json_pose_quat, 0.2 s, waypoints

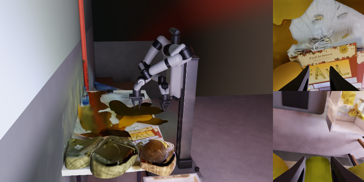R 92 168 53, 2 2 -100, -16 99 2, 34. L 327 362 170, -1 0 -100, -100 6 1, 27. Camera 480 1865 840, -9 -93 -34, -100 10 0
{"right": {"position": [0.092, 0.168, 0.053], "rotation": [0.009, -0.078, 0.997, 0.008], "gripper": 0.034}, "left": {"position": [0.327, 0.362, 0.170], "rotation": [0.001, 0.685, -0.728, -0.004], "gripper": 0.027}}

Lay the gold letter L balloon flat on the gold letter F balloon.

{"right": {"position": [0.091, 0.169, 0.051], "rotation": [0.009, -0.079, 0.997, 0.010], "gripper": 0.020}, "left": {"position": [0.328, 0.362, 0.170], "rotation": [0.001, 0.686, -0.728, -0.004]}}
